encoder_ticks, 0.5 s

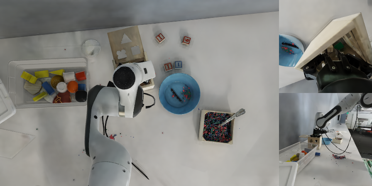R joints 1 26 -12 -105 1 141 24, 683 -132 68, 18 -11 -98, 55 84 1, 39. Camera 513 -136 1301, 7 0 -100, -9 -100 0
2061,2341,1910,859,2063,3656,2322,39

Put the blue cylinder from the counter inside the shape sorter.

2063,2325,1909,856,2059,3642,2323,38
